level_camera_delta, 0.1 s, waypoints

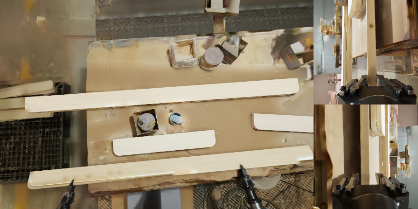R 494 1045 -221, -19 32 93, -3 -95 32, 38. L -494 1051 -307, 12 33 94, 3 94 -33, 19. Camera 1088, 0 99 14, 100 0 0

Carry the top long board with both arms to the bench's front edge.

R495506497498499501506 L500502498499500500481
